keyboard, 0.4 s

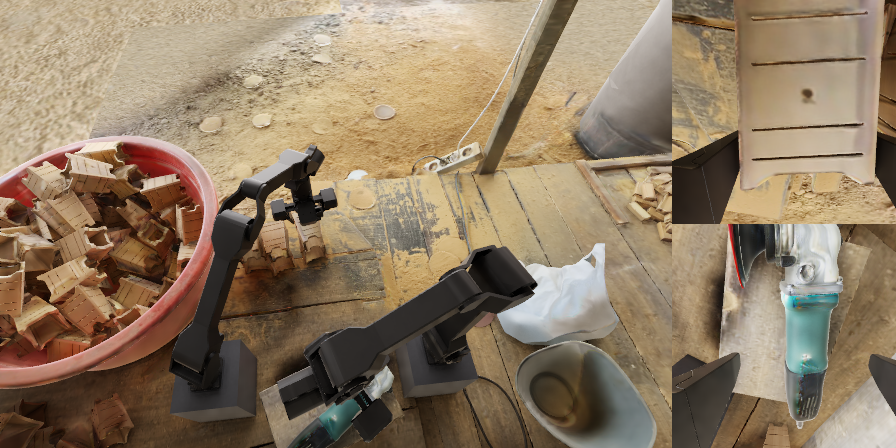R 3 747 117, 1 100 0, 61 -1 -79, 86. L -108 865 617, 2 100 2, -97 3 -25, 74. Camera 1009, -2 83 56, 100 2 0

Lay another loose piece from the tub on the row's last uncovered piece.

L> f2 s1 z12
